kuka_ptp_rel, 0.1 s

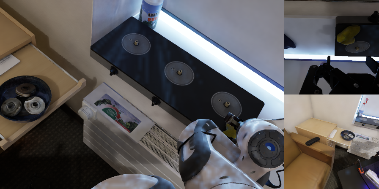R joints -107 43 40 -110 -32 179 -11, 321 -693 209, 47 -45 -76, 68 73 -1, 90. Camera -3 -211 885, 54 -21 -82, -10 -98 18

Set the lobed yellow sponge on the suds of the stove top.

GRIP(89.2)
